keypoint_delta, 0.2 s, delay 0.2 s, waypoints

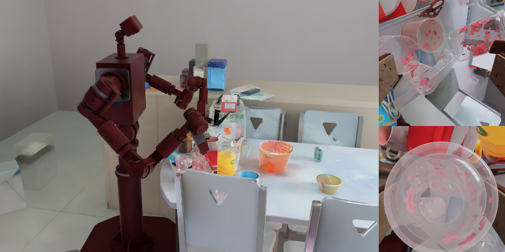R 55 706 1645, 18 77 61, 38 51 -77, 61. L 61 688 1790, -6 73 -68, -13 -69 -72, 74. Camera 897, 0 34 94, 100 0 0

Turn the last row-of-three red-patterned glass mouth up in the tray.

R489502513533506477470476542 L502496511519501499467498501
